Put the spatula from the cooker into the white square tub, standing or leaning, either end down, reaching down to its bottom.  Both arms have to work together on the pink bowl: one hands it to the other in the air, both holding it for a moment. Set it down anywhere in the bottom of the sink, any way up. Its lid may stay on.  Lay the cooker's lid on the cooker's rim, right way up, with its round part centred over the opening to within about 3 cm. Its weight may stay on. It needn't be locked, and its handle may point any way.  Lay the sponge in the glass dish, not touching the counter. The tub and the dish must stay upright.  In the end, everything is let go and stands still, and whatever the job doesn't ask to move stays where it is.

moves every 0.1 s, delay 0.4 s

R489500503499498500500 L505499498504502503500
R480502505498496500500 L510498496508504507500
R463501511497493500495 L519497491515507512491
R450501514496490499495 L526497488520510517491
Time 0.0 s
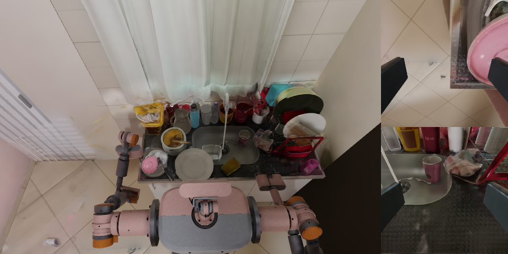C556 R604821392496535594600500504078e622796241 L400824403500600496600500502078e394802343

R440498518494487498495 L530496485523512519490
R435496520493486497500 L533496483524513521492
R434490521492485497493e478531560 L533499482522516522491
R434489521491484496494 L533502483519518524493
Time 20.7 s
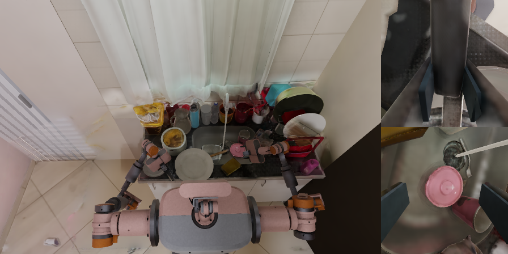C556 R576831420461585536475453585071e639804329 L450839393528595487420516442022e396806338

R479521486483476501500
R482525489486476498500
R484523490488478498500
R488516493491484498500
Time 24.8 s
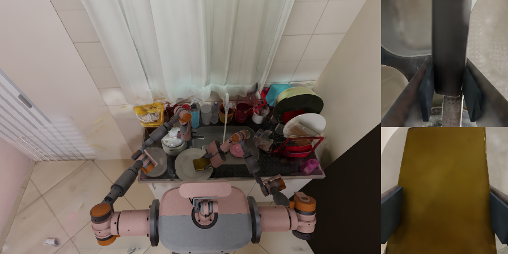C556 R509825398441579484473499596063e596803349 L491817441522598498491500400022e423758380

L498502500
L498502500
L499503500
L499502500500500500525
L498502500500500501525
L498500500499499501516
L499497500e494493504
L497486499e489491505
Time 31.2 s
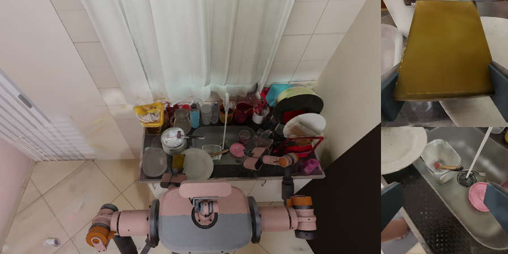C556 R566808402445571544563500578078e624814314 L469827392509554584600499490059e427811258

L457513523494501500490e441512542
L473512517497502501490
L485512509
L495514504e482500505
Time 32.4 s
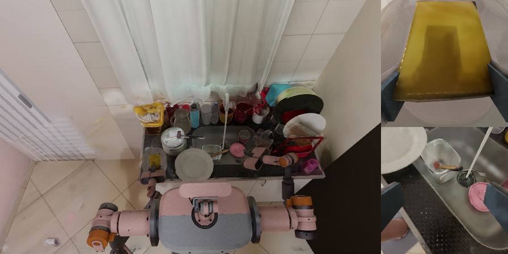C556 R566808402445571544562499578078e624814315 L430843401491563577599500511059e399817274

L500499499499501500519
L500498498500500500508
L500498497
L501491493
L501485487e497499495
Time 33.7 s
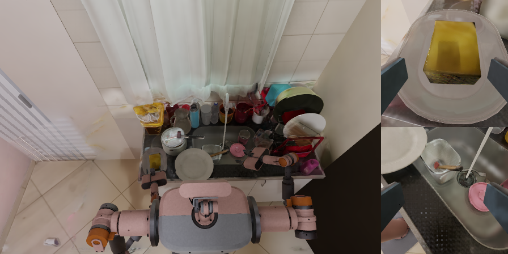C556 R566808402445571544562499578078e624814315 L430833393479555581597500525077e404815266

hold
hold
hold
hold
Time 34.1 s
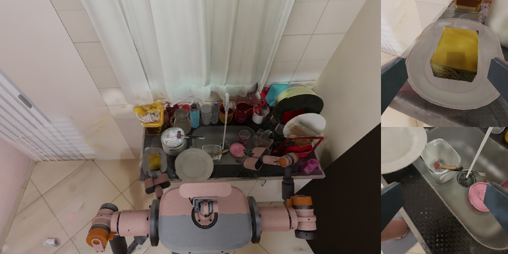C556 R566808402445571544562499578078e624814315 L431830390470550582594500535077e408815264

hold
hold
hold
hold
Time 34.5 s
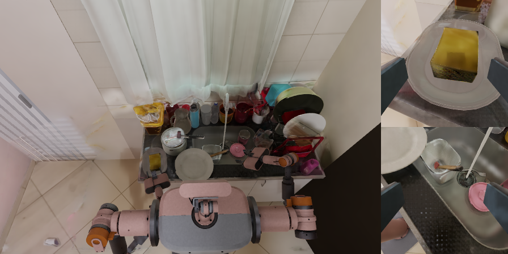C556 R566808402445571544562499578078e624814315 L431830390470549582594500534077e407815264

hold
hold
hold
hold
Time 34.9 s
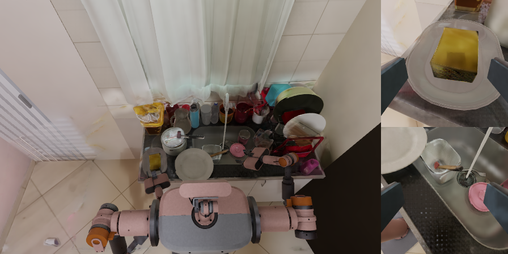C556 R566808402445571544562499578078e624814315 L431830390470549582594500534077e407815264

hold
hold
hold
hold
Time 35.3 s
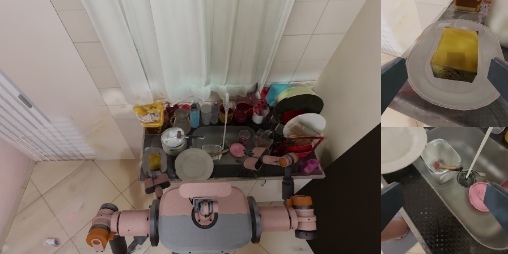C556 R566808402445571544562499578078e624814315 L431830390470549582594500534077e407815264

done
